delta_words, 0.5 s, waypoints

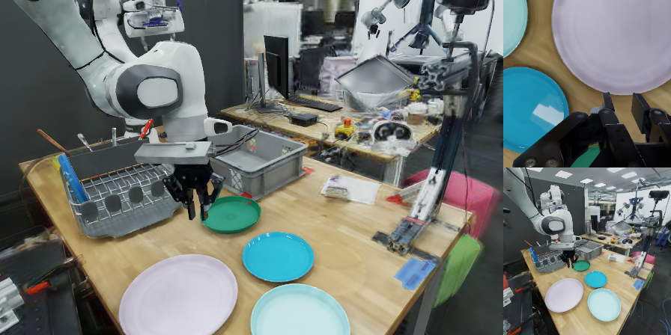R -134 374 556, 1 99 -12, -98 4 22, 26. Camera 540, -2 43 90, 100 5 0

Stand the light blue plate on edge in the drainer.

R right 122 down 49 near 79 tipnear 1 cw 17 tipright 20 open 1
